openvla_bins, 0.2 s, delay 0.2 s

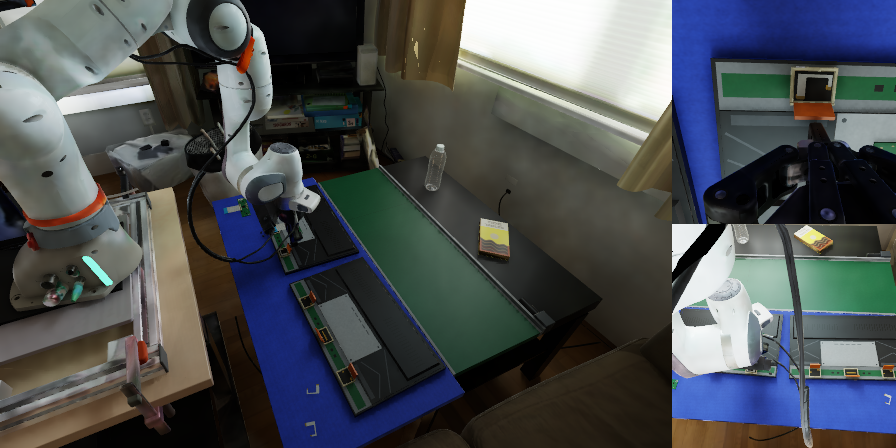R -135 62 1139, 0 75 66, -39 -61 69, 0. Camera 856, 0 -75 -66

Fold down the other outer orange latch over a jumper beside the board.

123 130 127 128 128 128 0
